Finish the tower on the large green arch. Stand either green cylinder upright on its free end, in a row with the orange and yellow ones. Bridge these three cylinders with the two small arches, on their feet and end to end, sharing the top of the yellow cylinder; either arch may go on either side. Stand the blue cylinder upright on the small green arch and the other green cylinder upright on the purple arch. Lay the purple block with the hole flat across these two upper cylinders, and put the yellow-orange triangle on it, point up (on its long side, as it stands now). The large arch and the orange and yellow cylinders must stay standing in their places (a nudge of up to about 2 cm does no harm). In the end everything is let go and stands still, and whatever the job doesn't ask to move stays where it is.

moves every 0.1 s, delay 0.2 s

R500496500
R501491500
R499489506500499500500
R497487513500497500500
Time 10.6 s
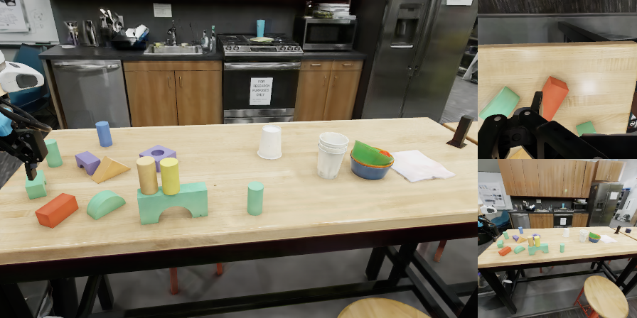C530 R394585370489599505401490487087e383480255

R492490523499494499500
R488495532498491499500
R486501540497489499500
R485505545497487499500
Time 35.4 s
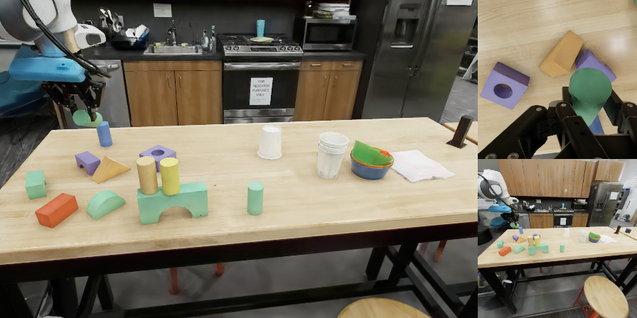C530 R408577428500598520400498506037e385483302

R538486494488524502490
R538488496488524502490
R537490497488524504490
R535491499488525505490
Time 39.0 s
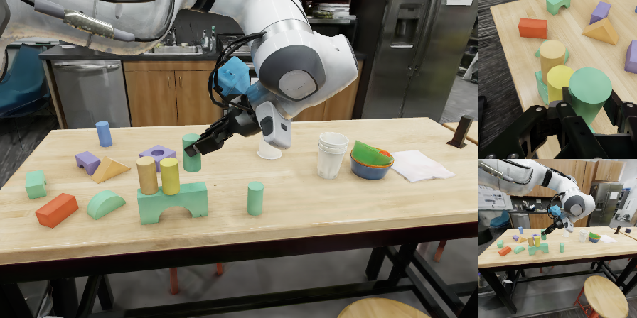C530 R476578395423561520525500597037e431514321

R504523506
R504524506
R504524506
R505522506
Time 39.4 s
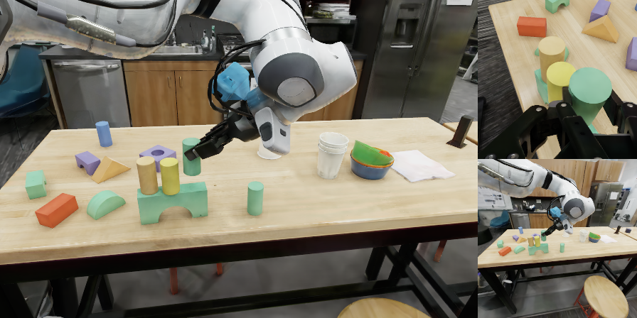C530 R476580395423561521526500597037e431514321

R505520506
R505518506
R504517506
R504517506
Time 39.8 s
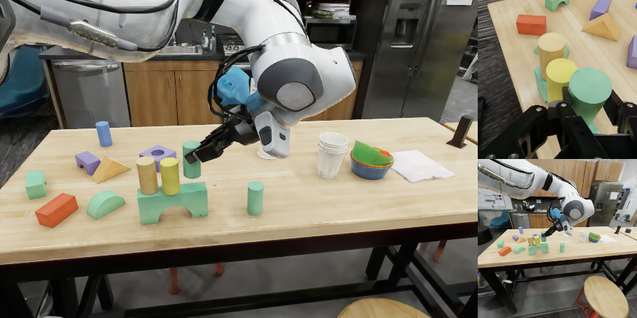C530 R476582395423561521526500597037e431514321

R504515505
R503510502
R503504500
R503500498
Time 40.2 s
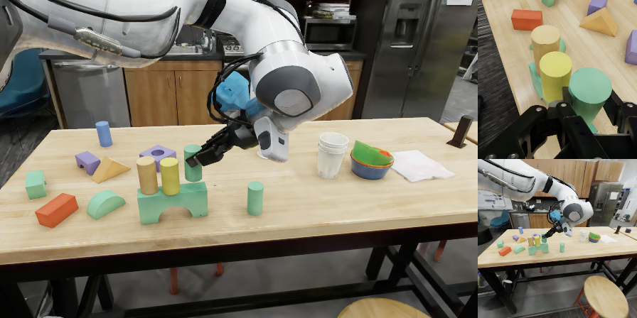C530 R476586397424561522527500596037e432515322

R503497498
R502497498
R501497499
R500498499
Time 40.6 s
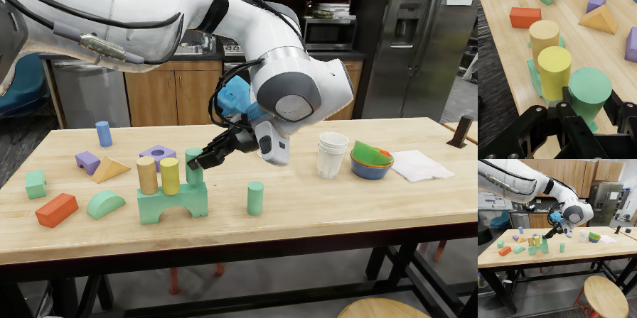C530 R477587397424561522528500596037e432516322

hold
hold
hold
hold
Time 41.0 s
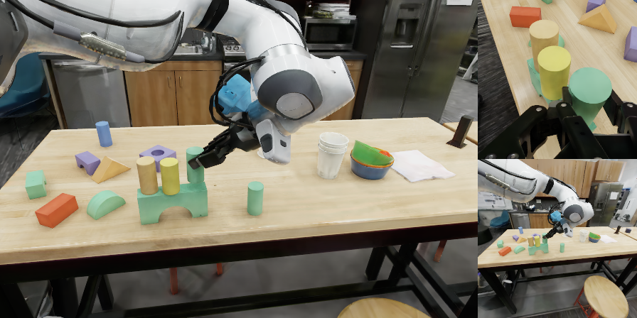C530 R477586397424562522527500596037e432516322

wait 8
R499500499
R500502499
R501504499
R502507498
R502510498
R502513499
R501512499
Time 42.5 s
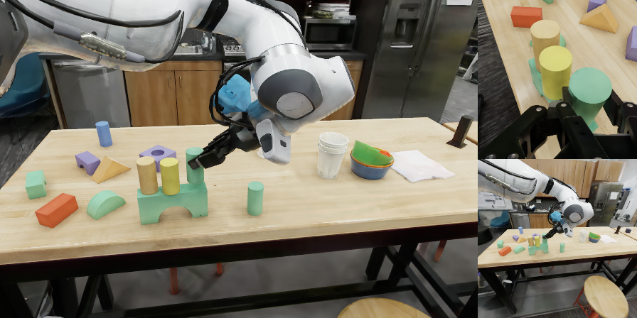C530 R477586396424562521527500596037e432516322

R501513500
R501513500
R501511501
R501510501
